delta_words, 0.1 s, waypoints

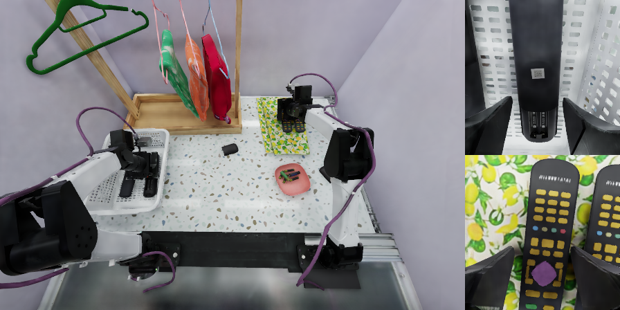R 273 670 592, -6 68 73, 99 -2 10, 65. L -347 671 262, -4 95 31, 100 1 9, 62. Camera 703, 0 88 47, 100 0 0

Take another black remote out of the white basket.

R right 0 tipaway 0 open 1 L right 1 down 11 near 3 tipnear 2 close 1
